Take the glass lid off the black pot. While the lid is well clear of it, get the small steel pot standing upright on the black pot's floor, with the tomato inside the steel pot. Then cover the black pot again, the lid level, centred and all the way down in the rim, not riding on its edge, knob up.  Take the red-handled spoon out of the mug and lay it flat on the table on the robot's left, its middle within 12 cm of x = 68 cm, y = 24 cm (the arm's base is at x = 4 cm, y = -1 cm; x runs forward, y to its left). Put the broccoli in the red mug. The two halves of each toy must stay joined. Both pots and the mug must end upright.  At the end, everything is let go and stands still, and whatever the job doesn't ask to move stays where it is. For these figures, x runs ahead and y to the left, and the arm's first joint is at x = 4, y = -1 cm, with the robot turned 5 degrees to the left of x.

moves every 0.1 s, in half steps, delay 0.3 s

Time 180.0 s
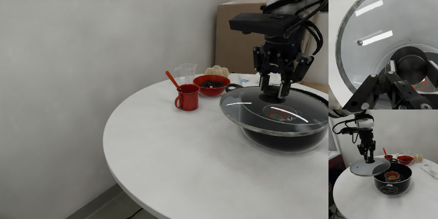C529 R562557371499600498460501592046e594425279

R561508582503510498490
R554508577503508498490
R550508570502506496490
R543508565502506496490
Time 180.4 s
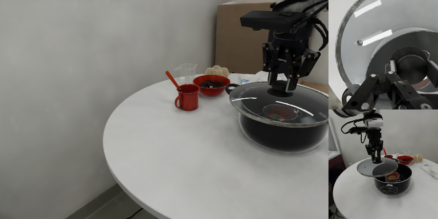C529 R571558379499600499465501594046e593427283

R537508560502506496490
R533508555503506498490
R530508550
R529506546
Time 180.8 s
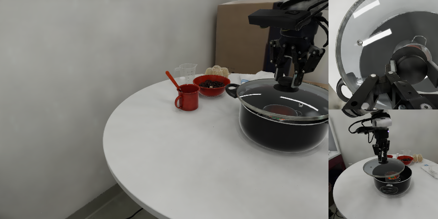C529 R576558384499600498468501595046e592428286

R528506544
R528506544503502498490
R528506544
R525506541503504498490
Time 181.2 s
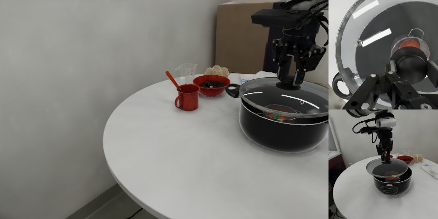C529 R579558387499600499469501595046e592429288

R520506537
R517506532
R513506530
R513506530
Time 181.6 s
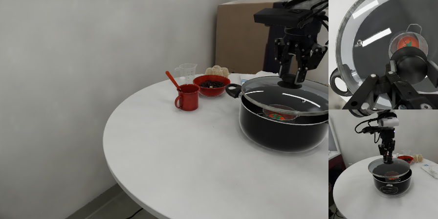C529 R581558389499600499470501595046e592429289

R514506529
R512506526
R509506518
R504504512
